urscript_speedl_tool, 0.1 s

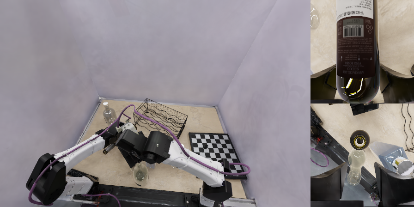R -69 572 228, -36 82 44, 75 -2 66, 63. L -222 779 398, 6 85 52, 80 27 -53, 74. Camera 873, 2 72 70, 100 -3 0

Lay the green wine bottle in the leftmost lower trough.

speedl(in_tool([0.000, 0.000, 0.000, 0.00, 0.00, 0.00]), a=5) # right
rq_move(69) # right
speedl(in_tool([0.022, -0.002, 0.030, 0.01, -0.01, -0.03]), a=5) # left
rq_move(159) # left
